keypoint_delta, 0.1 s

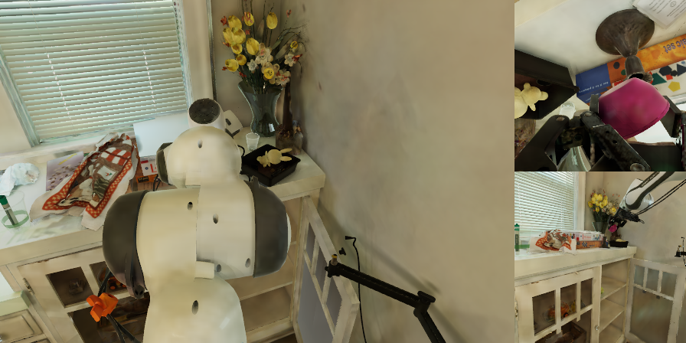R -135 570 890, -5 76 65, -99 -13 7, 60. Camera 718, 0 58 82, 100 0 0

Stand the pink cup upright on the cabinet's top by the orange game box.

R473514466447489510527497501
